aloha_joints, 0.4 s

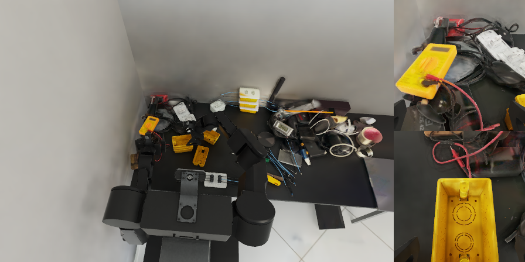R joints -59 8 60 -48 -41 70 35, 482 60 113, -17 67 -72, 97 24 0, 89. L joints -2 -5 3 113 5 0 -42, 443 233 143, 94 1 -35, 1 -100 0, 99. Camera -173 -35 1221, 53 3 -85, 7 -100 1
[-0.035, -0.080, 0.046, 1.975, 0.087, 0.005, -0.730, 0.99, -1.029, 0.133, 1.051, -0.839, -0.707, 1.228, 0.607, 0.89]

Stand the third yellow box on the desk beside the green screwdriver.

[-0.035, -0.080, 0.046, 1.975, 0.087, 0.005, -0.730, 0.99, -1.007, 0.116, 1.056, -0.850, -0.688, 1.176, 0.598, 0.90]
